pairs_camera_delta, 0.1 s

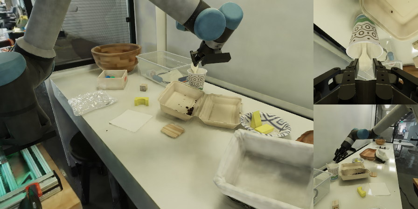R 186 -180 908, -14 32 94, -98 12 -18, 27. Camera 417, -3 -89 -45

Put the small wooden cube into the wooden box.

position x=+4 y=-9 z=-14 rotation rx=-0.1 ry=+0.2 rz=-0.5 grip=+18
